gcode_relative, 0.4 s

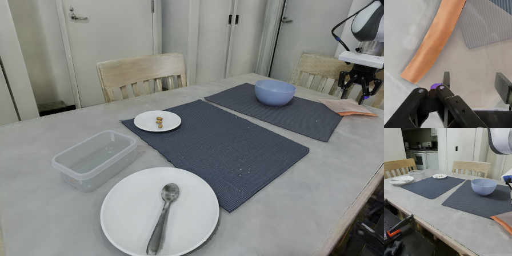R 420 -514 38, 0 0 -100, 99 -10 0, 60. Camera 194 504 324, 66 -59 -47, -65 -76 5

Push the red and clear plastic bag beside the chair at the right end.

G91 G1 X1.1 Y-5.0 Z-0.4 A0.0 B0.0 C0.0 S59.9
